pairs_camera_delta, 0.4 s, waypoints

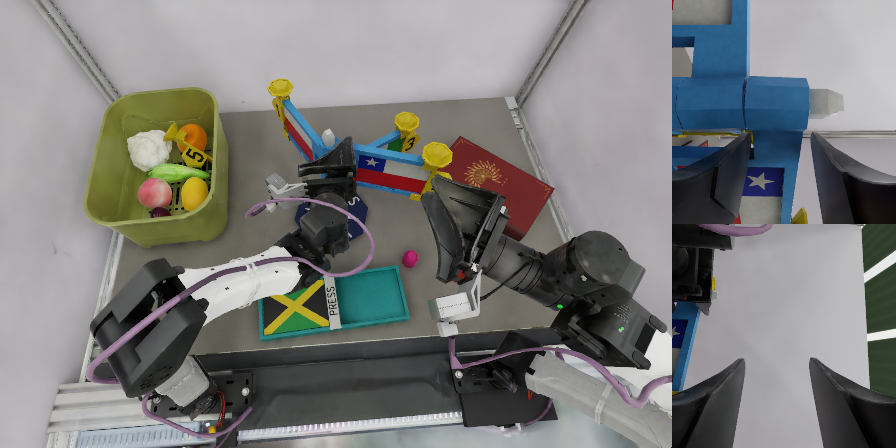R 130 -37 474, -87 -46 16, -1 -30 -95, 58. L 16 -135 676, -7 -90 44, -3 -44 -90, 54. Camera 816, -1 -45 -89

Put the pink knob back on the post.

R: position x=-3 y=+4 z=+12 rotation rx=-2.4 ry=+0.8 rz=-1.7 grip=+1 | L: position x=+2 y=+49 z=-5 rotation rx=-3.5 ry=-7.7 rz=+4.8 grip=+1
